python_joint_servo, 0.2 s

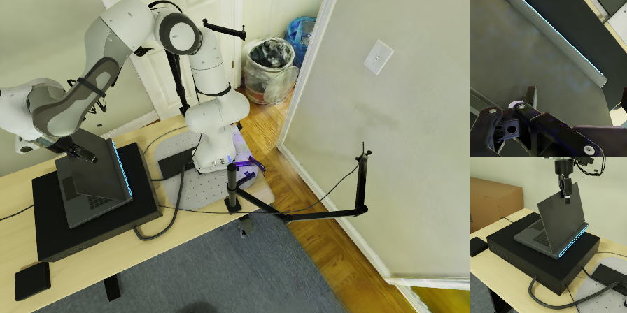R joints -93 -23 -82 -114 -21 102 -31, 511 -32 219, -12 4 -99, -70 71 11, 84. Camera 169 540 1018, -18 -40 -90, -91 41 0
arm.servo_j([-1.621, -0.401, -1.436, -1.986, -0.365, 1.776, -0.549])
arm.gripper.move(0.084)

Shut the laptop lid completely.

arm.servo_j([-1.317, -0.434, -1.716, -1.836, -0.394, 1.746, -0.722])
